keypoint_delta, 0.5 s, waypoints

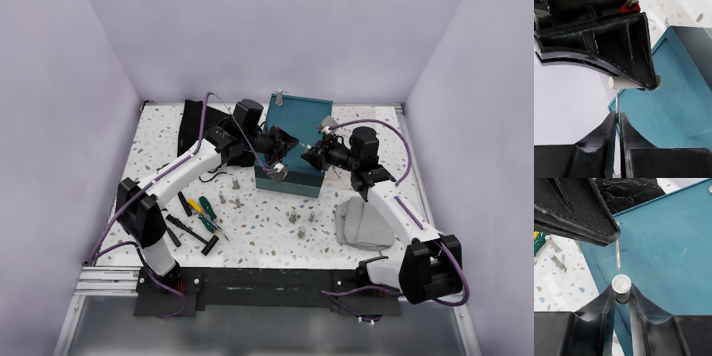R 106 744 517, -79 25 56, 58 3 81, 13. L 72 699 520, 90 43 5, -40 87 -29, 2. Camera 979, -1 87 50, 100 1 0

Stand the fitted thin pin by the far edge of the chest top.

R500500500508500511492500489 L502498500503493504499501501
